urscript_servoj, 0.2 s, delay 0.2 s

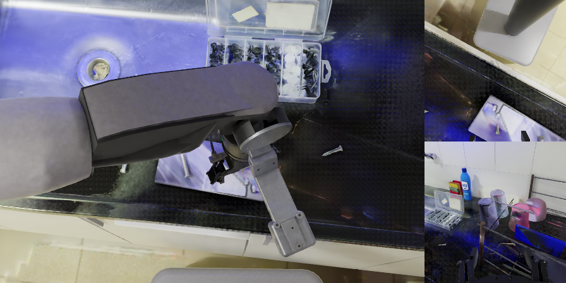R joints -50 29 92 -123 53 44 65, 258 -439 240, 90 33 -27, 34 -94 -1, 70. L joints -124 13 122 -101 -34 5 -66, 342 -5 58, 0 0 -100, -43 90 0, 70. Camera 157 9 861, 27 4 -96, 2 -100 -4
servoj([-0.8732, 0.5145, 1.6016, -2.1544, 0.9173, 0.7609, 1.1258]) # right
rq_move(0) # right
servoj([-2.1575, 0.2295, 2.1207, -1.7582, -0.5983, 0.0901, -1.1437]) # left
rq_move(0) # left

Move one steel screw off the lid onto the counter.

servoj([-2.1369, 0.2233, 2.1405, -1.7633, -0.5798, 0.0967, -1.1137]) # left
rq_move(189) # left
